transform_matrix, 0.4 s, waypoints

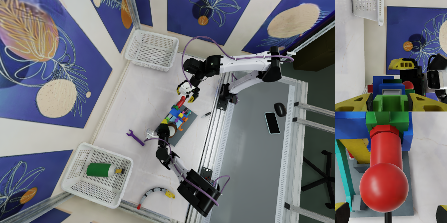R 280 -152 159, 25 68 -69, 92 -39 -5, 67. L 344 20 153, 24 -97 0, 3 1 100, 28. Camera 293 115 847, 8 -22 -97, -95 -31 -1
right matrix: 0.306 0.919 0.248 0.280 0.620 -0.390 0.680 -0.152 0.722 -0.054 -0.690 0.159; gripper: 0.067
left matrix: 0.971 0.033 0.238 0.344 0.238 0.009 -0.971 0.020 -0.035 0.999 0.001 0.153; gripper: 0.028

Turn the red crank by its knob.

right matrix: 0.267 0.905 0.330 0.258 0.570 -0.424 0.704 -0.191 0.777 0.000 -0.629 0.149; gripper: 0.068
left matrix: 0.971 0.033 0.236 0.344 0.236 0.010 -0.972 0.020 -0.034 0.999 0.002 0.153; gripper: 0.000
